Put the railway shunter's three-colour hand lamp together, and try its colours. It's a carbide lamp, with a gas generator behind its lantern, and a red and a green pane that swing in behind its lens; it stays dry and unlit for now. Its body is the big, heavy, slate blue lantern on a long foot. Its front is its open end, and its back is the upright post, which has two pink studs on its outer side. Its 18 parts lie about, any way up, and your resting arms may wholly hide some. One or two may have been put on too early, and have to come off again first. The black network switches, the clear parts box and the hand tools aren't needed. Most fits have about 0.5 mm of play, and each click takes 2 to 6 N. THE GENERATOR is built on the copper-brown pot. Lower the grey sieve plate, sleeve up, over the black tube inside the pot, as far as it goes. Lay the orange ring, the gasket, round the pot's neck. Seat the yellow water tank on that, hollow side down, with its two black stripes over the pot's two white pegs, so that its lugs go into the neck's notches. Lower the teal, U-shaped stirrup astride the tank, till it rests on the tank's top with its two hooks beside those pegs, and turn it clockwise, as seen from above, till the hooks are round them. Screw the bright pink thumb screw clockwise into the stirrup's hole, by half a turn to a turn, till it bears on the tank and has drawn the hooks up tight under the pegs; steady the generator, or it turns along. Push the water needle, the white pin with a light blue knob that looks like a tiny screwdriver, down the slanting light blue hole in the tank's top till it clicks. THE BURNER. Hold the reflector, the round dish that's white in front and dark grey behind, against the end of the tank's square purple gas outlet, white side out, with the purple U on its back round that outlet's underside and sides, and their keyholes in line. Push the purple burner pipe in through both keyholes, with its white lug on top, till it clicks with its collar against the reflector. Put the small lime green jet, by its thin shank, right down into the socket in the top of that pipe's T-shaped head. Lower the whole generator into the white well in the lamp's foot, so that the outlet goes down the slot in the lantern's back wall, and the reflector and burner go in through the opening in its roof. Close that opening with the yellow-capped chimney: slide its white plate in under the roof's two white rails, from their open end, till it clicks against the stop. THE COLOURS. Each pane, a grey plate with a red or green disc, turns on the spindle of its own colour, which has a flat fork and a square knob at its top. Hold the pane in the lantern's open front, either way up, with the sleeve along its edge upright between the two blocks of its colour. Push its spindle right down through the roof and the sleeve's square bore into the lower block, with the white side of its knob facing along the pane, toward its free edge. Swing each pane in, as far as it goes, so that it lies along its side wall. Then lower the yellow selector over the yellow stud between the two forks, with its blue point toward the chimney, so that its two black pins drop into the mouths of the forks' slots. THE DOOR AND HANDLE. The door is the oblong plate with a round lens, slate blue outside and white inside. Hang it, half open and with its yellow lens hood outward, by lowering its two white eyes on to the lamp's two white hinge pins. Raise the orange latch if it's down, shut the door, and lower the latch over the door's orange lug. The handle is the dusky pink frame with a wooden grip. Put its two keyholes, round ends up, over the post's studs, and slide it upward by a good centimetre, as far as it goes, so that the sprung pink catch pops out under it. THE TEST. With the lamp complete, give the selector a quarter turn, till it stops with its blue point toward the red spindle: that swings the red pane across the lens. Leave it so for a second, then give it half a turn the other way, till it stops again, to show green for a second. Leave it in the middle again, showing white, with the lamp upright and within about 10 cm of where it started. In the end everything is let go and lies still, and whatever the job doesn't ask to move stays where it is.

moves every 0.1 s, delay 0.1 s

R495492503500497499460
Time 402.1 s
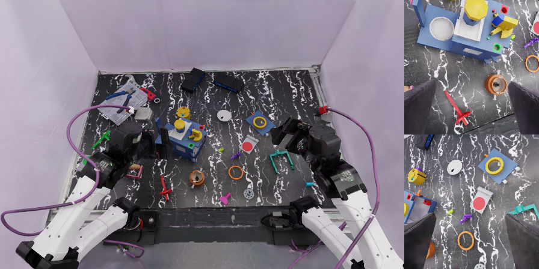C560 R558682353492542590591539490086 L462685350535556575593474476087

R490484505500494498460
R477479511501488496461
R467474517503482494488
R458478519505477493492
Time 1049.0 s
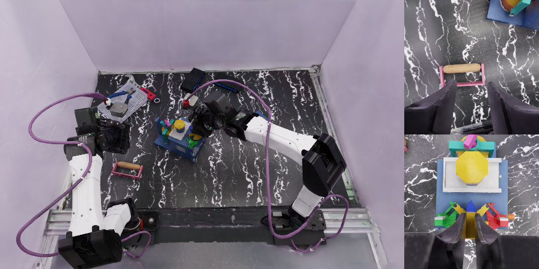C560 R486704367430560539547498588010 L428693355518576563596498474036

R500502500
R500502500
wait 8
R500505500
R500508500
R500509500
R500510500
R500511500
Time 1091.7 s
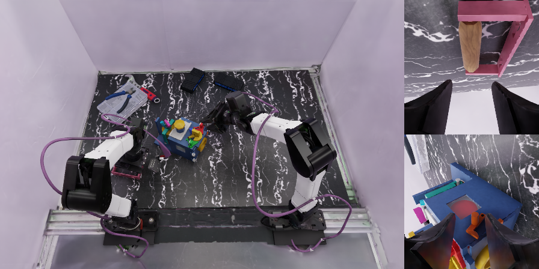C560 R492718386440566545559575469037 L415733349476597501480496402047

R501504499
R502504499
R502504499
R502504498
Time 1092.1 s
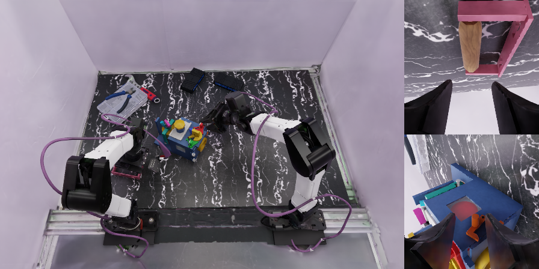C560 R491718386440565546559575470037 L415733349476597501480496402047

R502505498
R502505498
R502505498
R502505497
R502505497
R502504498
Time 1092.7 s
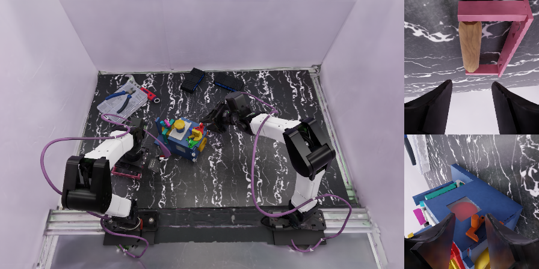C560 R491718386440565546559575470037 L415733349476597501480496402047

hold
hold
hold
R500500500500500500477
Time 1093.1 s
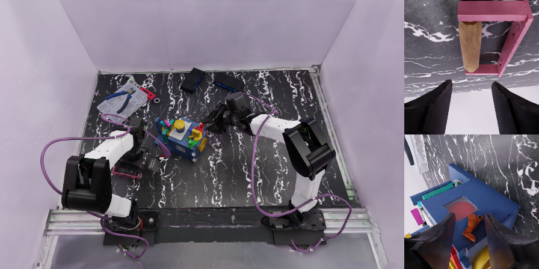C560 R492719386440566546559575469037 L415733349476597501480496402047

R500500500500500500477
R500500500500500500484
hold
hold
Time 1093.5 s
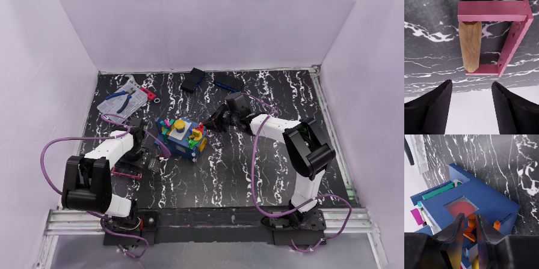C560 R492719386440566546559575469014 L415733349476597501480496402047

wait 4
R503502500499500499500
R505504501
R506506500499501498500
R508508500498501498500
R508509498498501497500
R508509499498501497500
R507509498498501497500
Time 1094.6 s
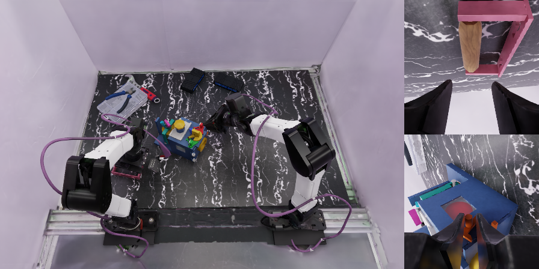C560 R492720385440566545559574469014 L415733349476597501480496402047

R507509498498501497500
R509508496498500498500
R511508495
R513508493499500499500
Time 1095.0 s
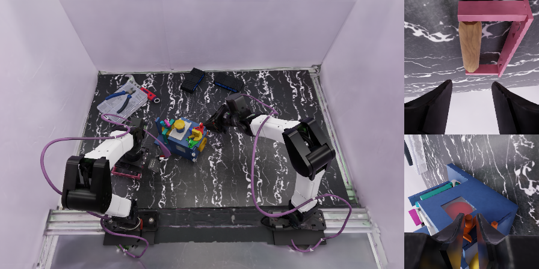C560 R492720385440566546559575469014 L415733349476597501480496402047

R515509492499499499500
R516511492
R515514492497499497500
R514514492496500496500
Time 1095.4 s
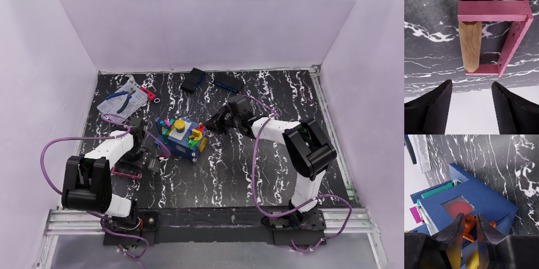C560 R493720385438563547556578471015 L415733349476597501480496402047

R513513492496500496500
R513513493496500495500
R513513493495500495500
R513513493495500494500
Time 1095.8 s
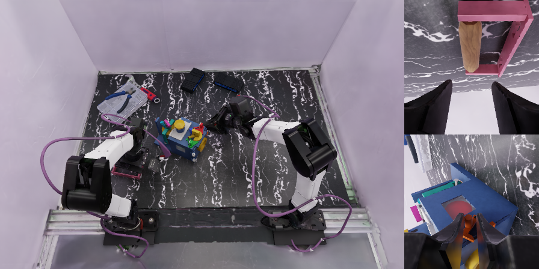C560 R493720385437561548555579472015 L415733349476597501480496402047

R513513492495500494500
R513513493495500495500
R512512493496500495500
R507507496497500496500
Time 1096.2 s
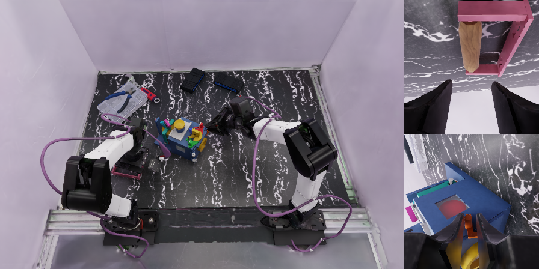C560 R495722384438564546557576470015 L415733349476597501480496402047

R502501498
R502501498
hold
R501499500500500499527
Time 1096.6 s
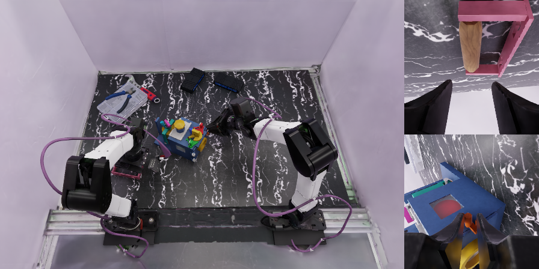C560 R496723383439565545558576469015 L415733349476597501480497402047

R501500500500500499527
R499498500500500500520
R494492503503499503500
R494491504503499503500
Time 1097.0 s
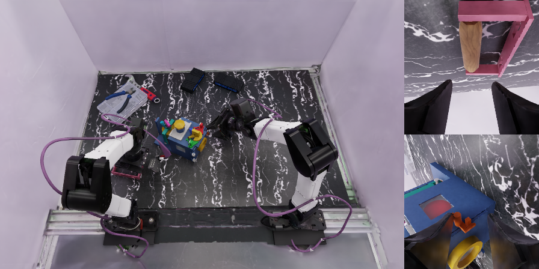C560 R497726382442569543561572467042 L415733349476597501480497402047

R494491504503499503500
R494491504503499503500
R496484502503500504500
R499477501503500504500
R501471499503500504500
R503467498503500504500
R502474500502500503500
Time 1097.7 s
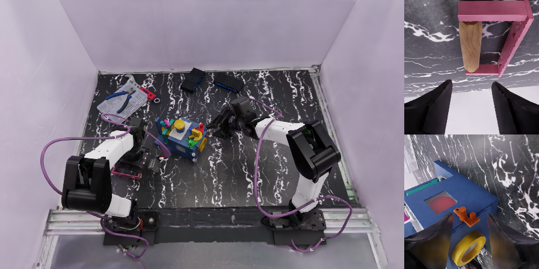C560 R498722381442568544560573467043 L415733349476597501480497402047

R501484501
R500491503
R498492504
R497491505502500503500
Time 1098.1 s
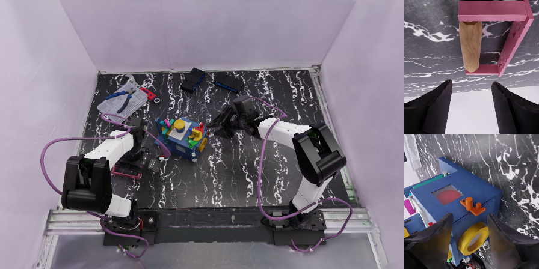C560 R499719380442569544561572467043 L415733349476597501480497402047

R497490506502500504500
R496490506502500504500
R496490506502500503500
R496491505503500503500
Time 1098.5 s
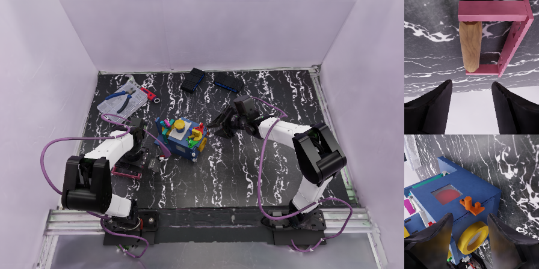C560 R499719380442569543560572467043 L415733349476597501480497402047

R496492504502500502500
R498496502
R499498501
hold
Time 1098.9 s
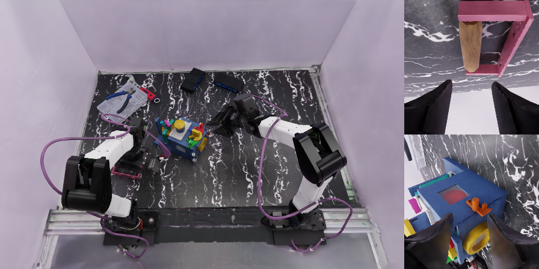C560 R499717381440567545559574468043 L415733349476597501480497402047

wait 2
L498506500
L497513499
L497513499
L497517496
L497518496498500501500
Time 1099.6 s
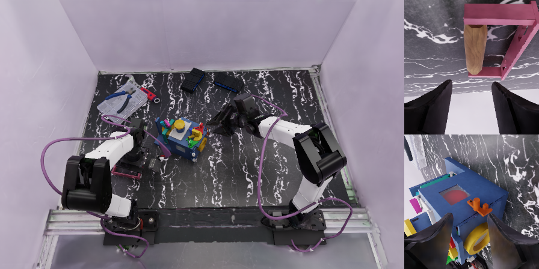C560 R498717382440566545559574469043 L415734350476597504480499402047

L497520496497500501500
L497517496497500501500
L497515496497500501500
L497515495
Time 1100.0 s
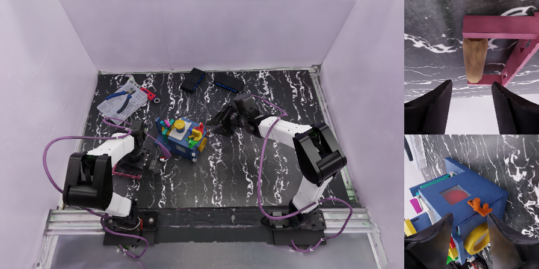C560 R498717382440566545559574468043 L415737350476597504481499402047

L497516494497501501500
L496518494496501501500
L496515494496501501500
L496512495497501501500
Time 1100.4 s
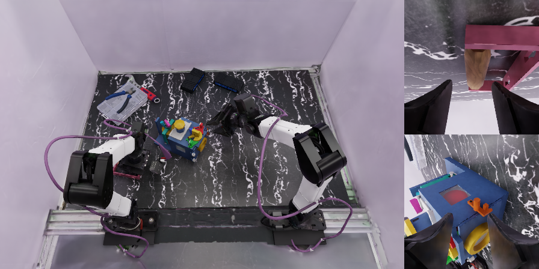C560 R498717382440566545559574468043 L415740350476597504481499402047

L497509495497501501500
L497508494497501501500
L497507493496501501500
L497507493496501501500
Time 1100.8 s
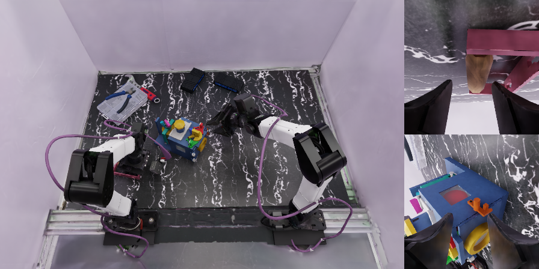C560 R498717382440566545559574468043 L415741351476597505481500402047

L498507493496501501500
L498505495
L499502497
hold
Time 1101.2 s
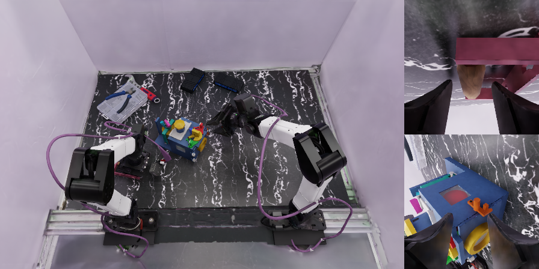C560 R498717382440566545559574468043 L414743349476597502480497402047

hold
hold
L500499501500500500460
L500499501500500500460
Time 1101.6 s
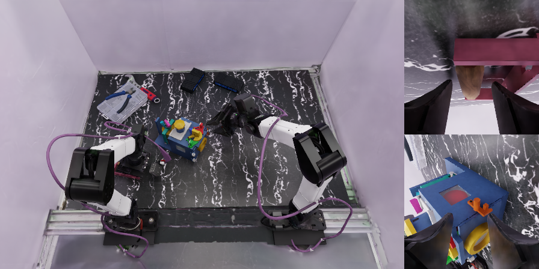C560 R498717382440566545559574468043 L414743349476597502480497402041

L500499501500500500465
L500499500500499500480
L500499500500499500480
L500499500500499500480
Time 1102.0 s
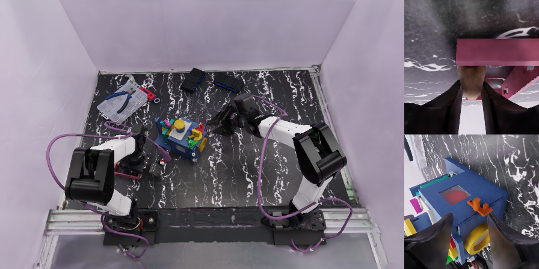C560 R498717382440566545559574468043 L414743349476597502480497402021

L500492500
L500485499
L500477500
L500470502
L500474503
L500483501
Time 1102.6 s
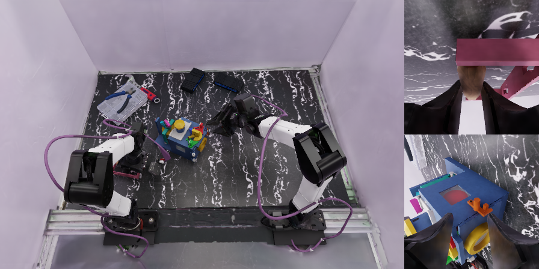C560 R498717382440566545559574468043 L414739349476597501480496402021

L500491498
L500494499
L500493501
L500493502
